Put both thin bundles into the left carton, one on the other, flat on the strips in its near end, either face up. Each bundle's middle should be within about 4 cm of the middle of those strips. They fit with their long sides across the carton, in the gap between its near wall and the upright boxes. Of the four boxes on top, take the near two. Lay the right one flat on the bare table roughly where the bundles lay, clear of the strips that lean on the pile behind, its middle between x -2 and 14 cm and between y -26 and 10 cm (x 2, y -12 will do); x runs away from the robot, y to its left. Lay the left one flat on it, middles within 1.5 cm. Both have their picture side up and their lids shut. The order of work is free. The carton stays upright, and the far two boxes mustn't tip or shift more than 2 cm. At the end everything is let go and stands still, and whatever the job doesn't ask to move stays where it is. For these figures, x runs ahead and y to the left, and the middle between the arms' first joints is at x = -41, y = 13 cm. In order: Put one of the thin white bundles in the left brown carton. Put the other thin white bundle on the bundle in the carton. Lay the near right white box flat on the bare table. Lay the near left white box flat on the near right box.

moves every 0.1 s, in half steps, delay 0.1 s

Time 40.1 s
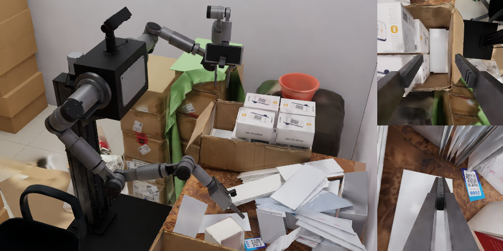C534 R556822564569569477506462408000e434787580 L538745688493596474403500526047e534729740

R501504497
R499502498499500498500
R499502496
R499504496499500498500
R501502497499498496500
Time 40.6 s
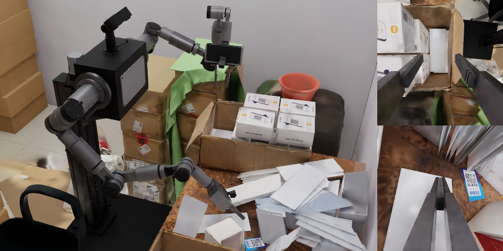C534 R556823563570568476506462408000e433787579 L538745688493596474403500526047e534729740

hold
R502502499
R504502499
R504502499
R504502499
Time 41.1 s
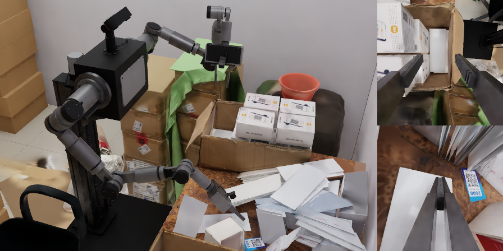C534 R556824563571567477506461408000e432788579 L538745688493596474403500526047e534729740

R504502499
R504502499
R504502499497500499500
R504502499
hold
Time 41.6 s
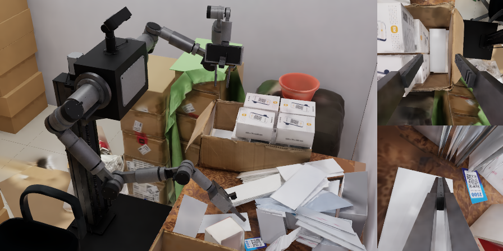C534 R557825562571566476506460408000e432788579 L538745688493596474403500526047e534729740

R503502501
R504502501
R504500501
R504500501
R504500501
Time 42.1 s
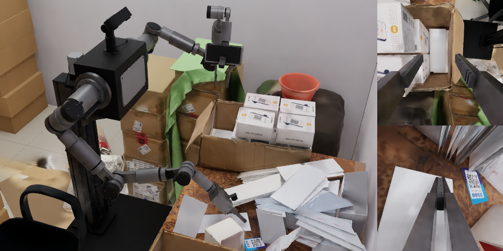C534 R557826562571566476506460409000e432787579 L538745688493596474403500526047e534729740

R504500501
R504500501
R504500501
R504502501
R506500500
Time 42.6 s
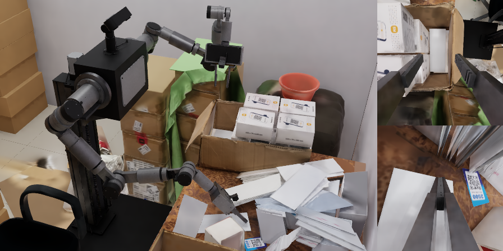C534 R559827562571566476506460409000e433787579 L538745688493596474403500526047e534729740

R504500501
R504500501
R504500501
hold
R504500501
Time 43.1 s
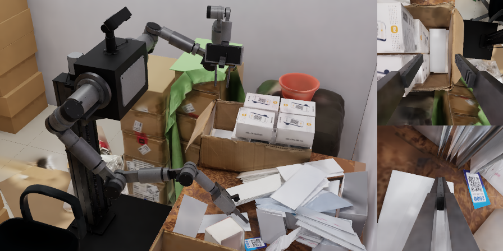C534 R560827562571566476506460409000e434786579 L538745688493596474403500526047e534729740

R506500500
R504498501
R504498501
R504500501
R504500501
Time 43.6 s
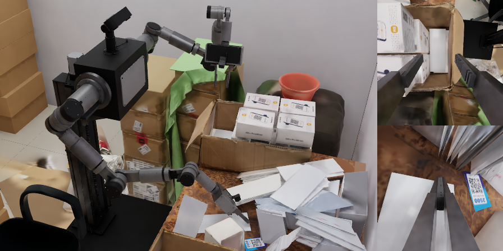C534 R561827562571566476506460409000e435786579 L538745688493596474403500526047e534729740

R504498501
R504498501
R504500501
R504500501
R506498500
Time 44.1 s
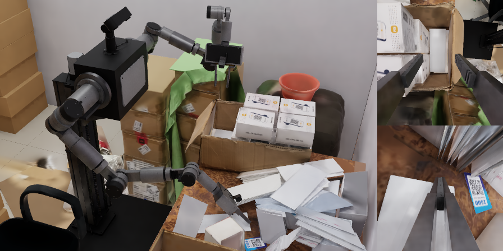C534 R562827562571566476506460409000e436785579 L538745688493596474403500526047e534729740

R504500501
R504500501
R504498501
R504498501
R504500501
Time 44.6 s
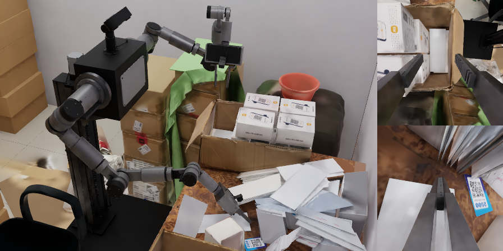C534 R563827562571566476506460409000e437784579 L538745688493596474403500526047e534729740

R504500501
R504498501
R500500500
R500500500
hold
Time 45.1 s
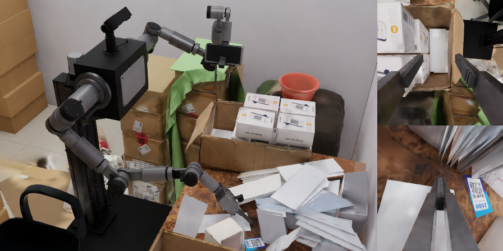C534 R564828562571566476506460409000e438784579 L538745688493596474403500526047e534729740

R500496500
hold
R502500499
R503502501497500499500
R500500500500500500500
R500500500
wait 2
R497500499
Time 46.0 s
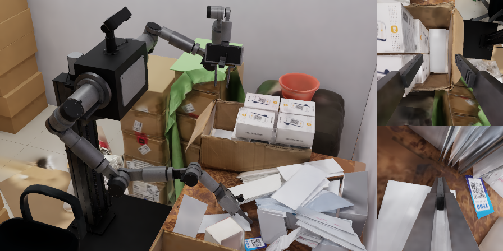C534 R564828562571566476506460409000e438784579 L538745688493596474403500526047e534729740

R494502500
R483502500498504501500
R474502499499508503500
R472502499499510504500
R471500502500510506500
R470502500500508506500
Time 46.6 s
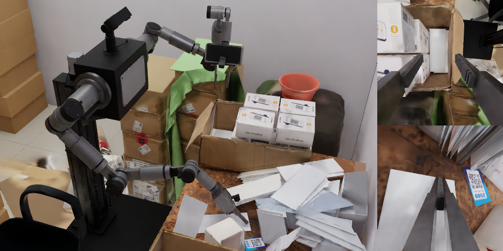C534 R559828562568567471502459409000e435786581 L538745688493596474403500526047e534729740

R470502500499508504500
R470502500499510504500
R479500501501508504500
R478500499
R474502499
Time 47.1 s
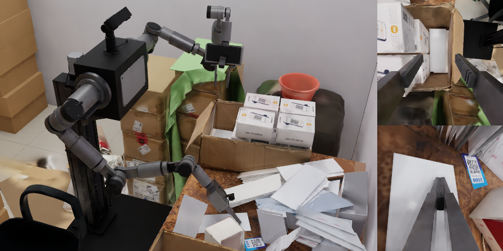C534 R552828562563570467497459409000e433787584 L538745688493596474403500526047e534729740

R470502500500504500500
R470502500
R472502499
R472500499500502500500
R470502500
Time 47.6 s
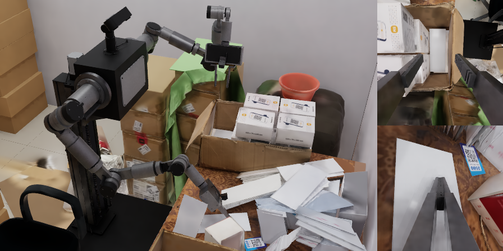C534 R545828562563570465495460409000e428790585 L538745688493596474403500526047e534729740

R473500501500504500500
R477500500
R483502500
R491498499
R499492498
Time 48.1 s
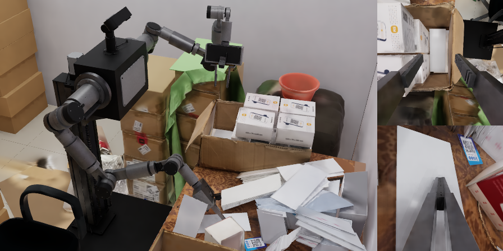C534 R539828562562570464493459409000e423792587 L538745688493596474403500526047e534729740

R489468534500500500540
R474448569500498500540
R457438575516502492532
R439442571531508487519
R422444554533510486505
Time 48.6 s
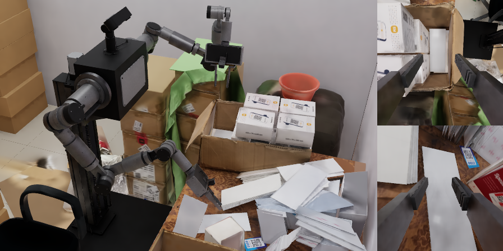C534 R532816574564570468490466406038e419793593 L538745688493596474403500526047e534729740

R413444540532508484500
R450470520520504491500
R487496505
hold
hold
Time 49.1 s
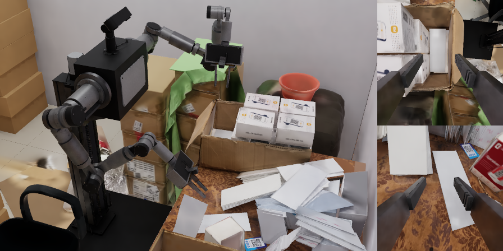C534 R519807581569569477484484403041e409795599 L538745688493596474403500526047e534729740

hold
R509506495498500501490
R519510487497500499490
R522510485497500499494
R522510485496498499500
R522508485
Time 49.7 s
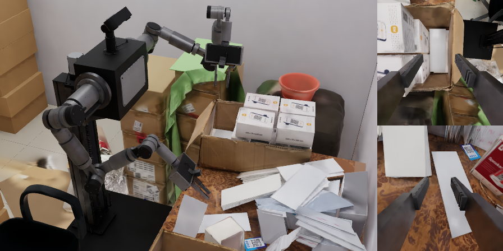C534 R522809579569569477484483403032e410795598 L538745688493596474403500526047e534729740

R521510486497500499500
R521510486
R521510486497500499489
R522510485495498498489
R522510485496498499494
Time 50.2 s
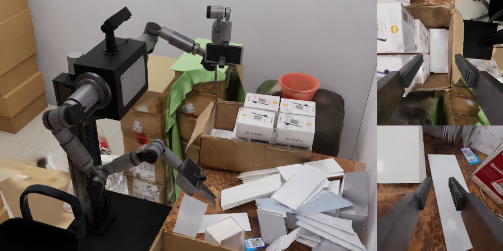C534 R528812576570567475485481403024e413795595 L538745688493596474403500526047e534729740

R521510486
R523508487497500499500
R523508487
R521510486497500499500
R522510485497498497489
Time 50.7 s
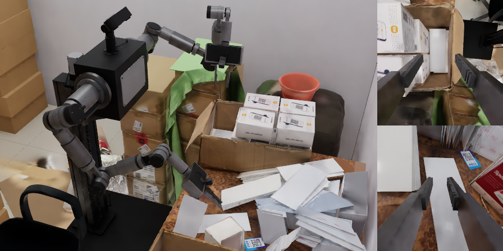C534 R534815573570566474485478404021e416794592 L538745688493596474403500526047e534729740

R521510486497498497489
R521510486496500499495
R522510485
R522508485497500499500
R522510485
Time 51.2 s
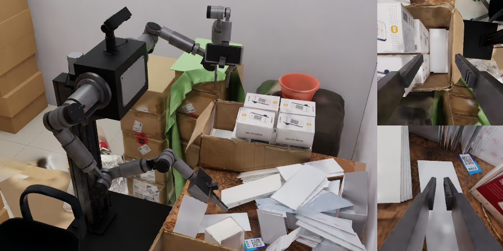C534 R540818569571565473486476404011e419794590 L538745688493596474403500526047e534729740

R521510486497498499500
R521508488497498499495
R524510489497500499495
R524510489
R524510489497500499500
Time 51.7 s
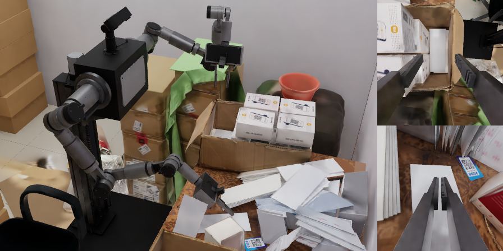C534 R546821566572563472486474404004e422792587 L538745688493596474403500526047e534729740

R524510489496498499500
R524508489
R522508490
R523508494497500499496
R523508498
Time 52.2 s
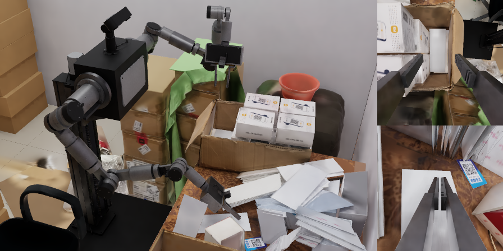C534 R552824563573562471487472405002e427791585 L538745688493596474403500526047e534729740

R522506501
R519506499
R517506500
R515504501
R515504499
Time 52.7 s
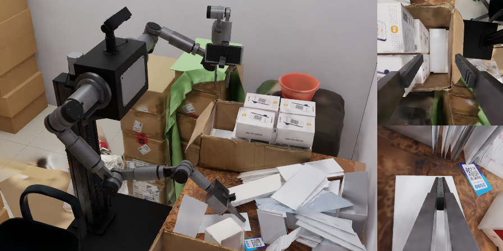C534 R557826562573562470486471405000e430789584 L538745688493596474403500526047e534729740

R513504500
R511502500
R511502500
R511504500
R509504501
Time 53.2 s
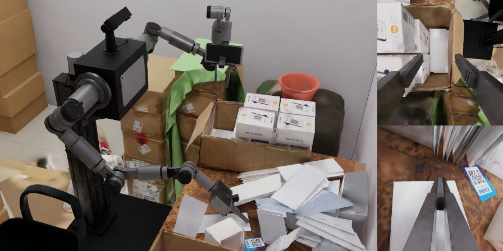C534 R560827562573562470486471405000e433787584 L538745688493596474403500526047e534729740

R506500500
R506500500
R506502500
R506500500
R506500500
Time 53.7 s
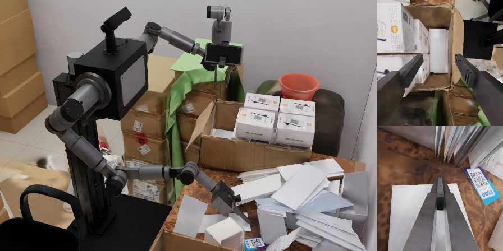C534 R562828562573562470486471405000e435786584 L538745688493596474403500526047e534729740

R504500501
R504500501
R504500501
R504500501
R504500499
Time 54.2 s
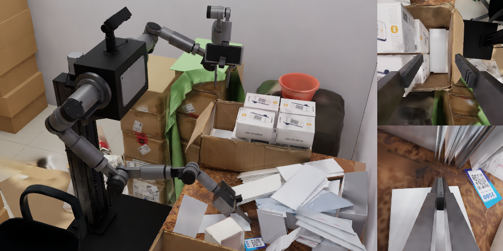C534 R563828562573562470486471405000e436785584 L538745688493596474403500526047e534729740

R502502499
R502504499
R500504500
R500504500
R500504500
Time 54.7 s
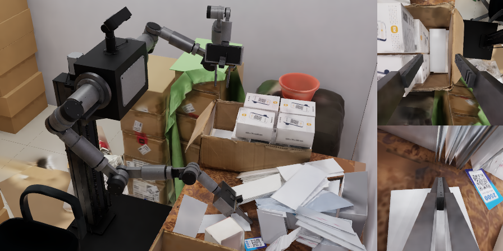C534 R564829562573562470486471405000e436785584 L538745688493596474403500526047e534729740

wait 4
R497504499
R494506500
R485504499
R475502501501502502500
R472502499501504502500
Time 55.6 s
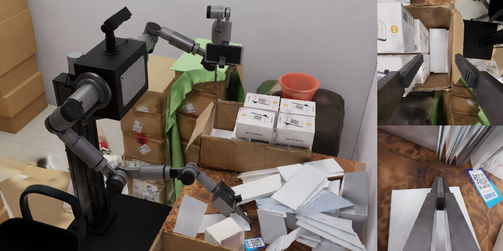C534 R562828563573561470486471405000e434786585 L538745688493596474403500526047e534729740

R470504500501504502500
R468504499501504504500
R470504498
R470504500499504503500
R472504499
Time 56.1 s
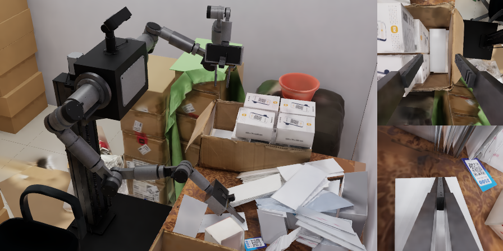C534 R555828563572562469484471406000e429789586 L538745688493596474403500526047e534729740

R472502499
R474504499501502502500
R477504500
R478502499
R481502501
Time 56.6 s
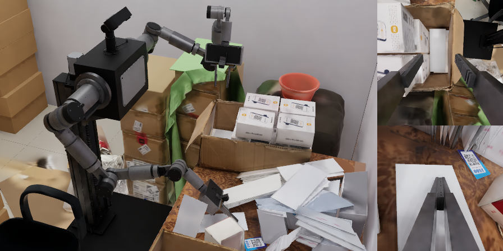C534 R549828563571563467482471406000e424792588 L538745688493596474403500526047e534729740

R483504500
R485502499
R485502499
R487504498
R489504498
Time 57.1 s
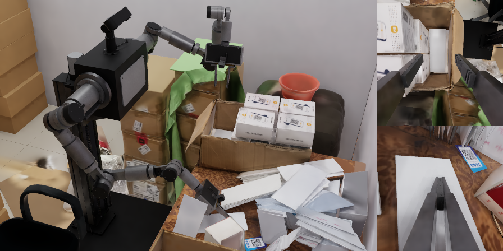C534 R545828563571563467482471406000e420793588 L538745688493596474403500526047e534729740

R489502500
R489502500
R489504500
R491502499501502502500
R492502501
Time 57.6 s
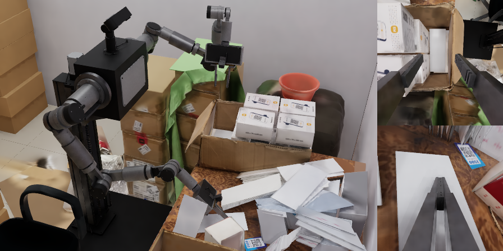C534 R543828563571563467482471406000e418794588 L538745688493596474403500526047e534729740

R492504501
R493504498
R493502498
R494502500
R494504500
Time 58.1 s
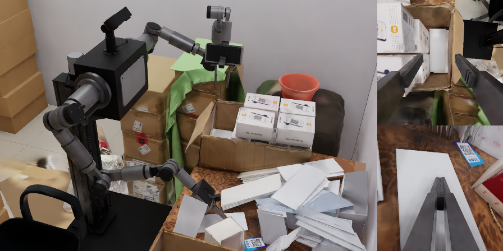C534 R541828563570563467481471406000e418794588 L538745688493596474403500526047e534729740

R494502500
R494502500
R493504498
R491504499
R494502500
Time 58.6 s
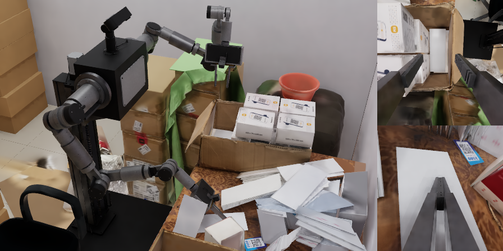C534 R540828563570563467481471406000e417794588 L538745688493596474403500526047e534729740

R494502500
R496502499
R497502499
R497504499
R497504499
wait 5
R498484501500502506500
R498466501502502512500
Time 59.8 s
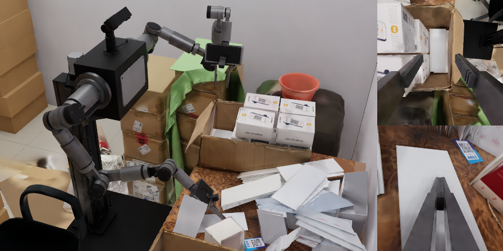C534 R539828563569564467481471406000e417794588 L538745688493596474403500526047e534729740

R511476500502502510500
R525492497501502508500
R527500499501500508500
R529500498500500506500
R529500498500500506500
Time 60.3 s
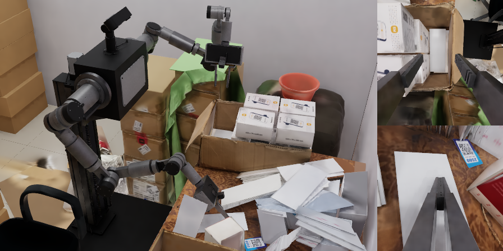C534 R543826562562571466483470406000e427790588 L538745688493596474403500526047e534729740

R523498498500500506500
R523498498500502506500
R525500499501502508500
R525500499503500508500
R525498499502500506500
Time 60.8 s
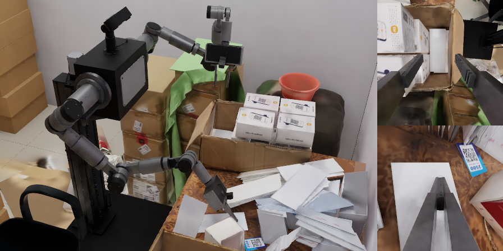C534 R549826562557575466485469406000e437785588 L538745688493596474403500526047e534729740

R523498498499500504500
R521498499499500504500
R516498498
R515498499499502504500
R513500500
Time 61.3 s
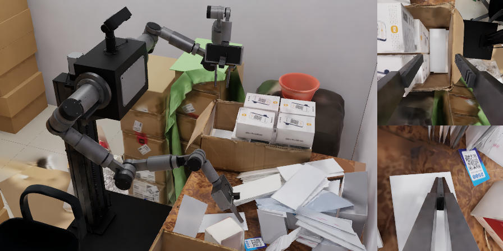C534 R555826561553578466486469406000e444779586 L538745688493596474403500526047e534729740

R515498501501500504500
R513500500
R512498498501500502500
R510498498499500503500
R508500499
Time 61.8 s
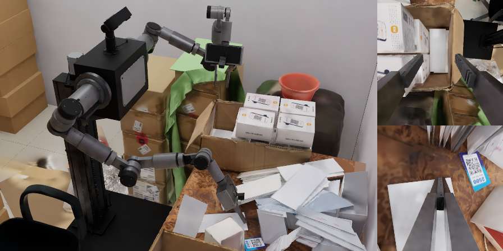C534 R558827561550580466486469406000e449775586 L538745688493596474403500526047e534729740

R509500501501500502500
R508500499
R508498499501500502500
R506500500
R506498500
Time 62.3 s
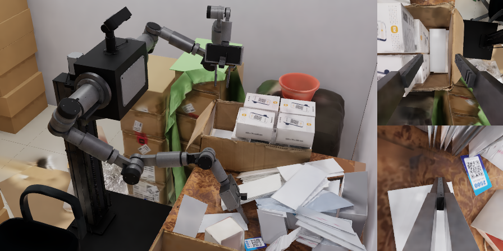C534 R560827561549581466487469406000e452772585 L538745688493596474403500526047e534729740

R504498501501502502500
R504500501
R506498500
R504498499
R504500499501500502500
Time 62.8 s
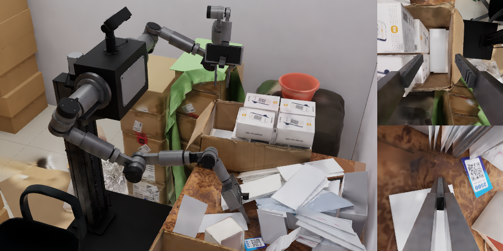C534 R561827561548581466487469406000e454769585 L538745688493596474403500526047e534729740

R504500501
R506500500
R506500500
R504500501499500503500
R504500499
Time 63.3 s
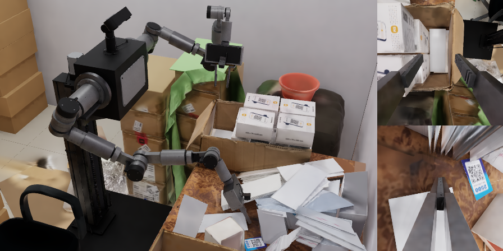C534 R562827561546582467487469406000e455767585 L538745688493596474403500526047e534729740

R502498499
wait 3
R500502500
R499504498
R499504498
R500504500
R500504500
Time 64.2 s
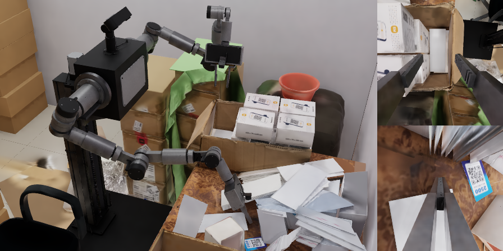C534 R563827561546582466487469406000e456766585 L538745688493596474403500526047e534729740

R499506498
R499504498
R499504498
R500504500
R500504500
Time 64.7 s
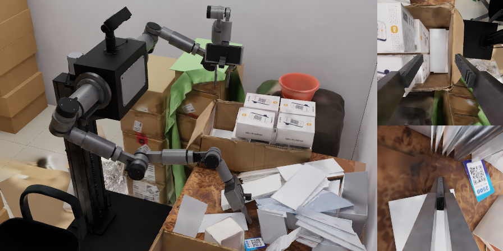C534 R563828561546582466487469406000e456766585 L538745688493596474403500526047e534729740

R500504500
R500506500
R500506500
R500504500
R500504500
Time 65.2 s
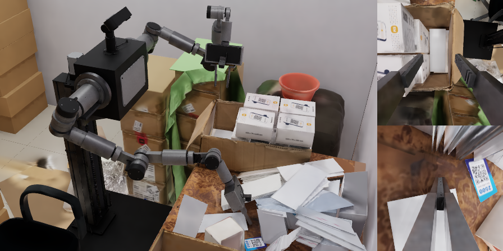C534 R563829561546582467487469406000e456766585 L538745688493596474403500526047e534729740

R500506500
R500506500
R500500500
R500500500
hold
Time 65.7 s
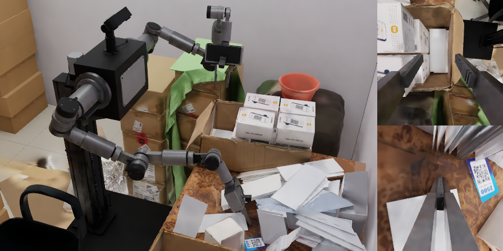C534 R563829561547582467487469406000e456766585 L538745688493596474403500526047e534729740

hold
R496502499
R494506500
R485504499
R474502499498502501500
R470504498498504501500
R470502498500504500500
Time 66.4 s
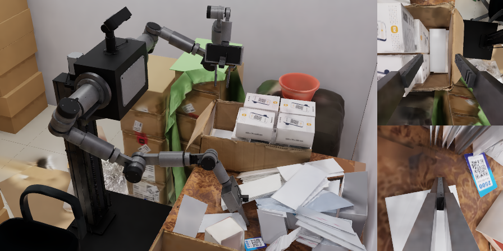C534 R560829561547581466486469406000e453770585 L538745688493596474403500526047e534729740

R470504498501504502500
R470504498499504503500
R470504500
R470504500498504501500
R471504498
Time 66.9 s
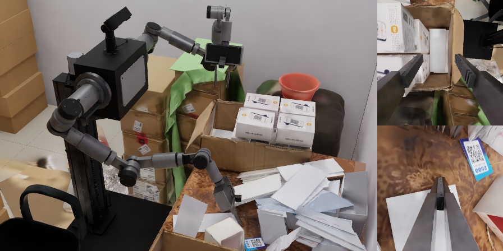C534 R553829561546581464483468407000e447776587 L538745688493596474403500526047e534729740

R470504498
R468504499
R470504498
R470504498
R470504498
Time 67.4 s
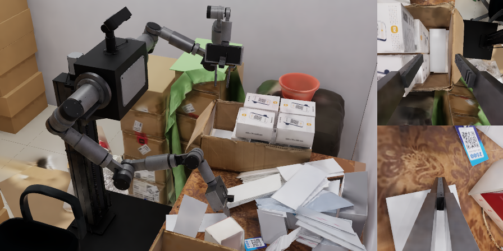C534 R545829560546581463482467407000e441781588 L538745688493596474403500526047e534729740

R470504500
R474504499
R480502499
R485504501
R494500500
